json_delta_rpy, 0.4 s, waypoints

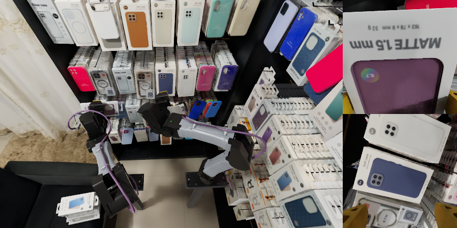R 281 -27 603, 95 -27 -17, -26 -34 -91, 63. L 300 326 511, 95 22 -24, 27 -12 96, 85. Camera -245 -3 1192, 60 -5 -80, -5 -100 2

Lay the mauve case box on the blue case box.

{"right": {"position": {"x": -3.5, "y": -62.0, "z": 30.0}, "rotation": {"roll": -12.3, "pitch": 2.5, "yaw": -6.7}, "grip": 0.69}, "left": {"position": {"x": -13.3, "y": 48.1, "z": -22.1}, "rotation": {"roll": 7.6, "pitch": 8.4, "yaw": 7.0}, "grip": 0.87}}
